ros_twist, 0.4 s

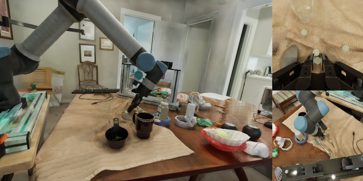R 576 69 32, -49 10 -87, 20 98 0, 16. Camera 441 -631 302, 21 95 -22, 98 -20 9

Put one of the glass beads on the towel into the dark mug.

twist: {linear: {x: 0.001, y: 0.001, z: 0.114}, angular: {x: 0.00, y: 0.00, z: 0.00}}
gripper: {position: 0.016}
